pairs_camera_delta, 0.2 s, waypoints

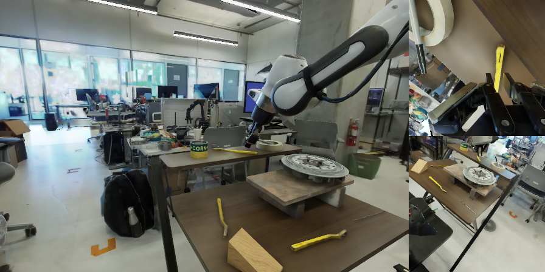R 176 28 790, -25 77 59, -30 51 -80, 23. Camera 358, 2 -98 -20

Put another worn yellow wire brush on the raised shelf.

position x=+29 y=-1 z=-69 rotation rx=-3.3 ry=-7.6 rz=-2.6 grip=+1
